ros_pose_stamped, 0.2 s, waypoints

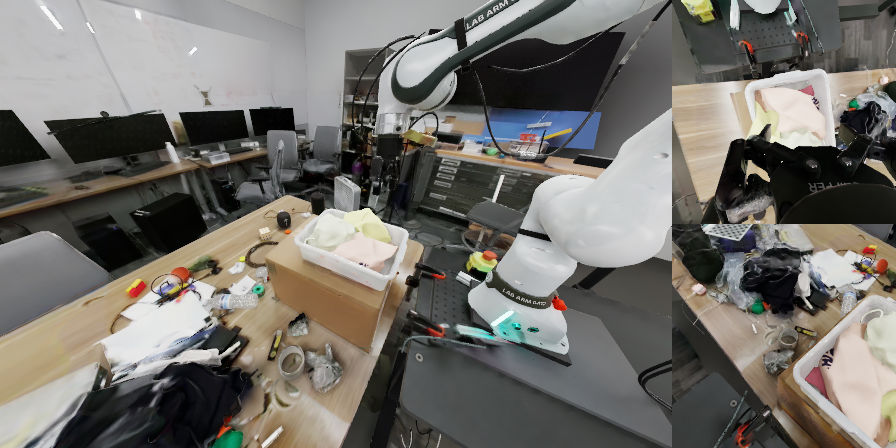R 394 -22 527, -13 24 -96, 17 96 21, 101. Camera 272 515 789, 39 -72 -58, -87 -49 2
pose: {position: {x: 0.3939, y: -0.0219, z: 0.5274}, orientation: {x: -0.079, y: -0.987, z: -0.114, w: 0.075}}
gripper: {position: 0.1005}

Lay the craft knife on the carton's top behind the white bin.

pose: {position: {x: 0.4002, y: -0.0126, z: 0.5224}, orientation: {x: -0.079, y: -0.987, z: -0.114, w: 0.075}}
gripper: {position: 0.0612}
